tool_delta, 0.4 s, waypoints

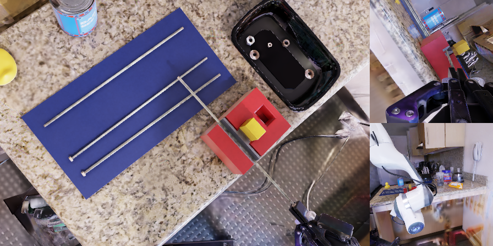R 344 661 -88, -68 0 74, 39 -85 36, 6. Camera 708, 19 98 11, 98 -19 0

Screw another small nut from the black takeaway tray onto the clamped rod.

R500502502500500564494
